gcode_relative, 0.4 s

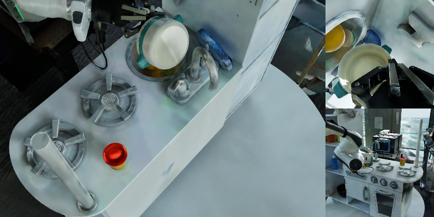R 649 24 110, 82 56 -8, -28 52 80, 5. Camera 1051 -420 792, -30 34 -89, 75 67 0

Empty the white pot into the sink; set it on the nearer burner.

G91 G1 X-2.2 Y0.4 Z-2.0 A-1.6 B-1.7 C0.7 S0.5
